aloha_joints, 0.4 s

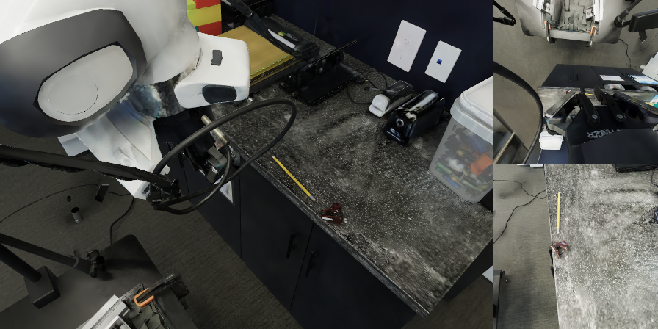R joints 6 -32 4 -142 3 123 1, 429 78 366, 20 4 -98, -13 99 2, 30. Camera 275 -223 763, 39 52 -76, 80 -60 0
[0.099, -0.558, 0.066, -2.481, 0.049, 2.150, 0.015, 0.34]

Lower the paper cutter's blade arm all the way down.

[0.189, -0.372, 0.139, -2.332, 0.076, 2.440, -0.033, 0.16]
